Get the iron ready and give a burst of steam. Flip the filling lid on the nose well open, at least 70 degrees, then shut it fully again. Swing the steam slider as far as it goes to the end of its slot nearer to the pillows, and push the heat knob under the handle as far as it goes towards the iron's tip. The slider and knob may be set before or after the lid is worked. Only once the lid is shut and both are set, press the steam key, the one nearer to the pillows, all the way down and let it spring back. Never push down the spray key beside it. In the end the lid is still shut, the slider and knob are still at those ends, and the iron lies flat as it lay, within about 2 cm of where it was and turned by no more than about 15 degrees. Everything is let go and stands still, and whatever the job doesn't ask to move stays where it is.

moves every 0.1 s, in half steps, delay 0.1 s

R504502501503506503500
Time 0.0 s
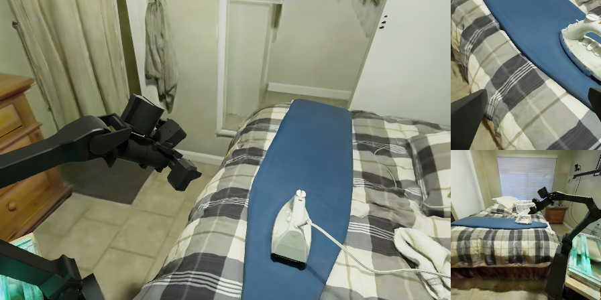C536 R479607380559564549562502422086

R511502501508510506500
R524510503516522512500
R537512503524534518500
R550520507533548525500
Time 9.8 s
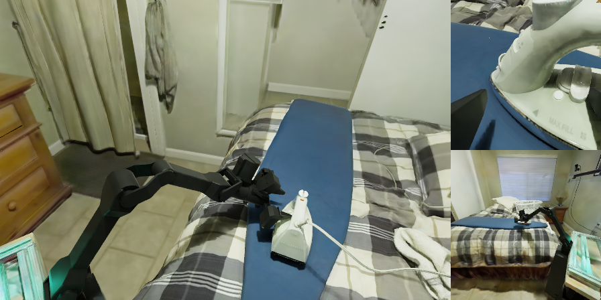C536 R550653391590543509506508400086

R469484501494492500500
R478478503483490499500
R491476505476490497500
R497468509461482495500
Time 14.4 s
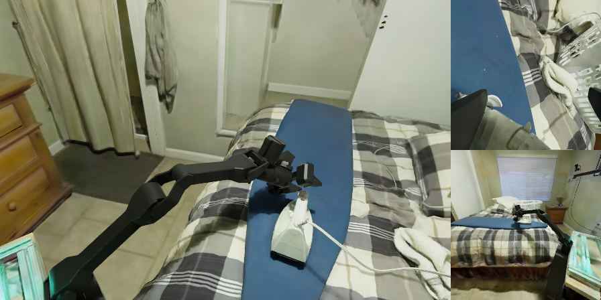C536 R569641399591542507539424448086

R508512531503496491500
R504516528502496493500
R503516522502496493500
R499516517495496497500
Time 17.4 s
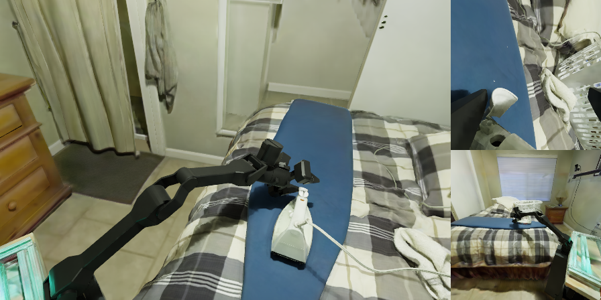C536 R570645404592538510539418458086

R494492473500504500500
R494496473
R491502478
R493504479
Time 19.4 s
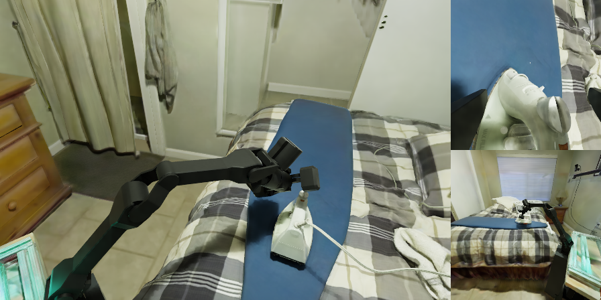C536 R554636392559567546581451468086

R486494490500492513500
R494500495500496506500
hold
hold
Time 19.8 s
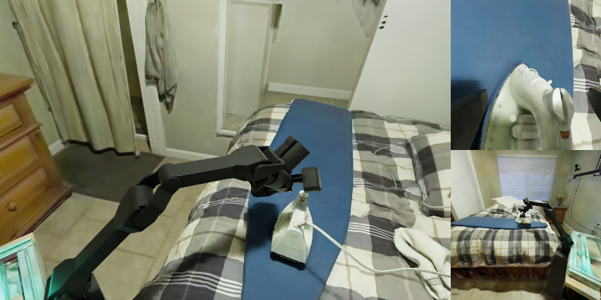C536 R553635391552570549585456471086

hold
hold
R501510497499502503500
R501518497497502503500
R502524499
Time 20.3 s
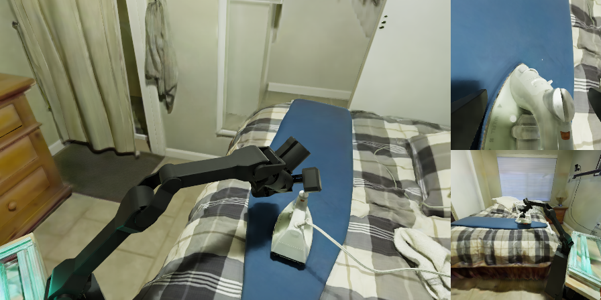C536 R553636391552570548585456471086

R501526502497502503500
R500528500
R501520502
R500520500
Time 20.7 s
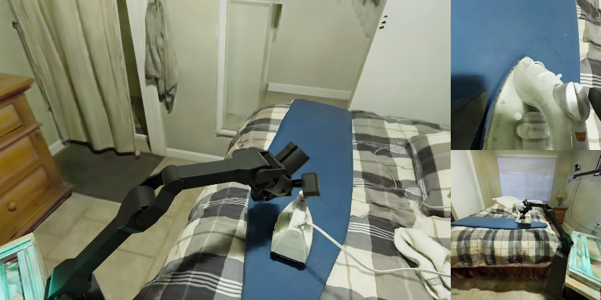C536 R553640391552572546585456471086

R498522501
R498514501
R499506498
R500504500
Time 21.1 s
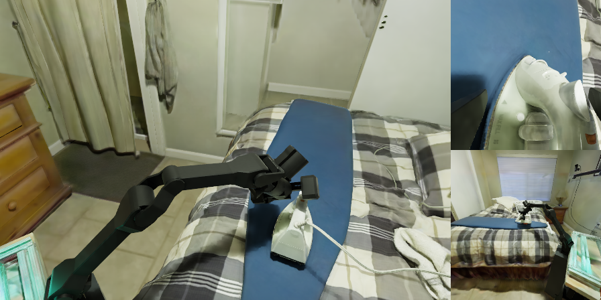C536 R553643391552572546585456471086

R500506500
R500506500
hold
R498506501
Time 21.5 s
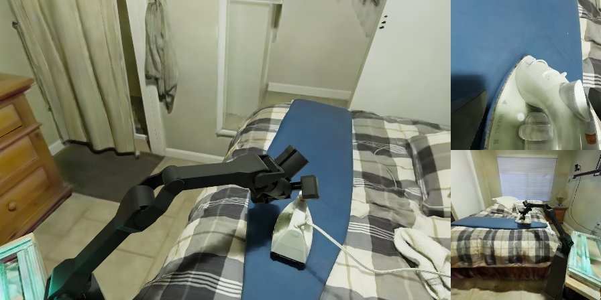C536 R553643391552572546585456471086

R498506501
hold
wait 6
R500492500
R500482500
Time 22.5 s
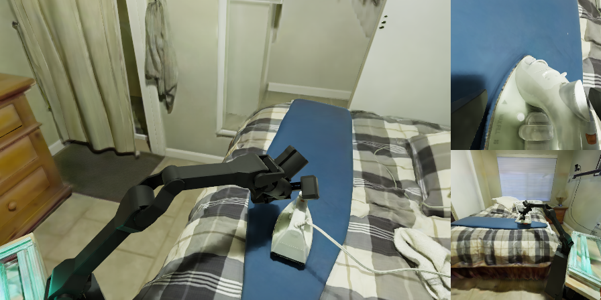C536 R553643391552572546585457471086

R497464497501500497500
R495446497503500495500
R478440490
R467440481
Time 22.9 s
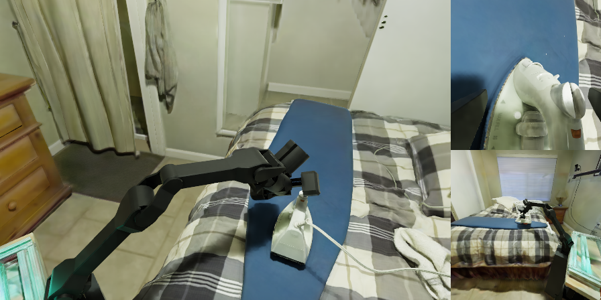C536 R551636390552572546586457471086

R461442481500498500500
R459448481497498503500
R470460484
R482470489
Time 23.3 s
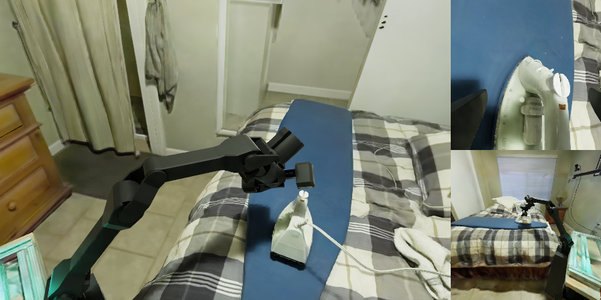C536 R544627386550573546587459471086

R492484496
R498490501
R501490502
R501490502
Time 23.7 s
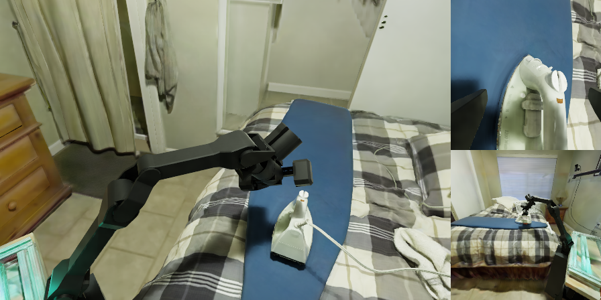C536 R543625385551573546586458471086

R500492500
R500492500
R500494500
R500496500
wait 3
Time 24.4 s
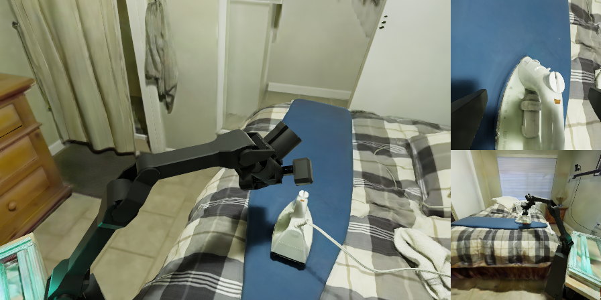C536 R543625385551573546586458471086

hold
hold
hold
hold
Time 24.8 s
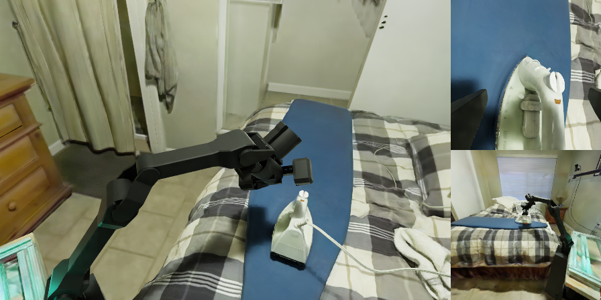C536 R543625385551573546586458471086

hold
hold
hold
hold
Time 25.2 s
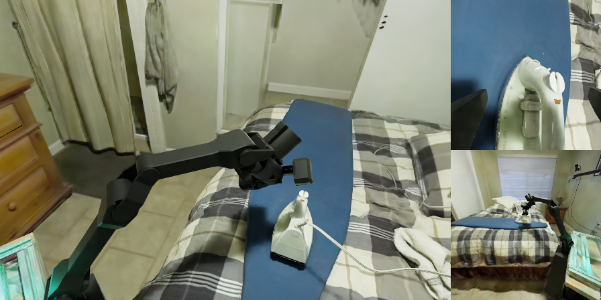C536 R543625385551573546586458471086

hold
hold
hold
hold
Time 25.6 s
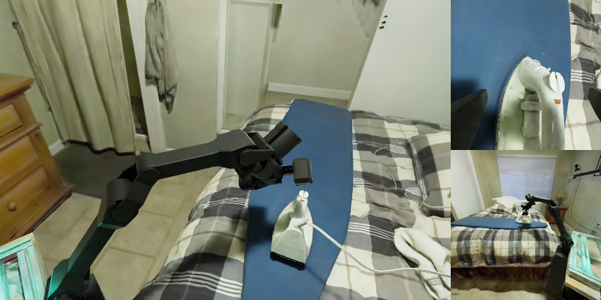C536 R543625385551573546586458471086

done
